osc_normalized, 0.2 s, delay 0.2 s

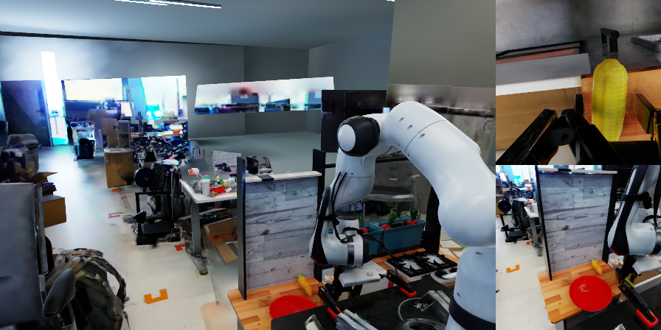R 477 -37 17, 0 -2 -100, 9 100 -2, 55. Camera -351 598 763, 93 -30 -22, -31 -95 0

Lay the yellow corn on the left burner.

[0.000, 0.000, 0.000, 0.000, 0.000, 0.000, -0.24]
